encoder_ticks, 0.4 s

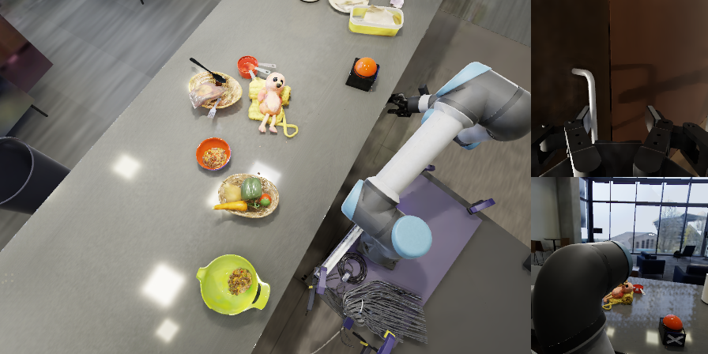R joints -282 -30 93 -141 -45 -15, 169 -662 -121, 72 -2 -70, -69 2 -72, 60. Camera 321 271 1048, 15 -26 -95, -87 -50 0
-1166,1702,3106,441,1535,1872,60

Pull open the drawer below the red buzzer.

-1152,1627,3132,408,1282,1928,60
